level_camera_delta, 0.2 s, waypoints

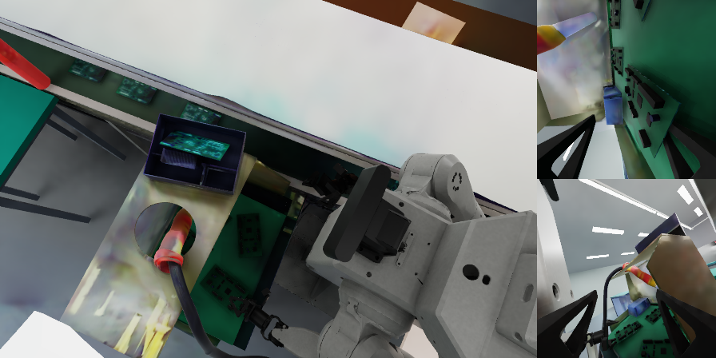R 153 981 224, -79 -55 -27, -52 38 77, 89. L -128 1214 -156, -81 26 53, 20 97 -16, 89. Camera 1275, 0 96 27, 100 0 0

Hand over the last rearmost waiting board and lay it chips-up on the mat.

R500501500500500500501 L527501483500500501501
